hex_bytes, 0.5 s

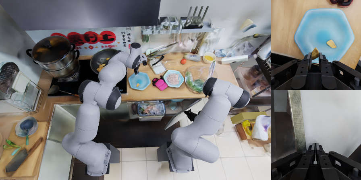R 461 1302 434, -34 70 62, 31 71 -63, 2. L -15 1038 729, -2 100 2, 27 3 -96, 16. Camera 1531, -2 88 47, 100 2 0

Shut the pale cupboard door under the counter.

8015CAA3480590F905FFF93995AB907C4811802FFF
